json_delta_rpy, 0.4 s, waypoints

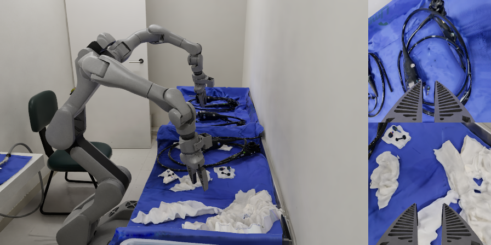R 527 -480 116, 19 19 -96, 69 -72 0, 60. L 507 500 160, 16 29 -94, -28 -90 -33, 27. Camera 577 -1711 835, -9 94 -34, 100 9 0

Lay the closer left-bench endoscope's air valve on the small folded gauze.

{"right": {"position": {"x": -0.1, "y": 0.1, "z": 0.1}, "grip": 0.51}, "left": {"position": {"x": -68.5, "y": 41.3, "z": -22.9}, "rotation": {"roll": -3.0, "pitch": 4.5, "yaw": 5.7}}}
